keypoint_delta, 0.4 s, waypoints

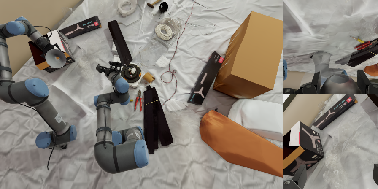R -271 961 517, -52 48 71, 78 60 16, 88. L -616 979 578, 55 65 -52, 74 -10 66, 51. Camera 1318, 0 95 30, 100 0 0

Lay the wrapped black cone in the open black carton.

R542526550546529540528552438 L412481562434561534454557569
